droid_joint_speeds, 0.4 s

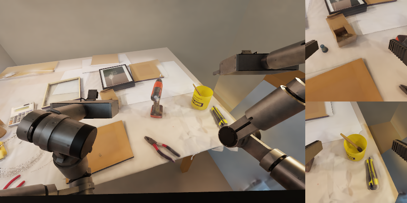R joints 166 -110 -74 -112 -33 130 -28, 580 -290 300, 76 0 -65, 0 -100 0, 92. L joints -113 -119 155 -132 54 130 -20, 519 191 211, 80 0 -61, -1 -100 -1, 92. Torso joints 618. Base. Head 0 45. Camera 144 4 573, 72 -1 -69, -2 -100 -1

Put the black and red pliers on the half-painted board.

[0.00, 0.00, 0.00, 0.00, 0.00, 0.00, 0.00, 0.00, 0.00, 0.00, 0.00, 0.00, 0.00, -0.01, 0.00, 0.00, 0.000, 0.017, -0.008, -0.004, 0.00, 0.00]
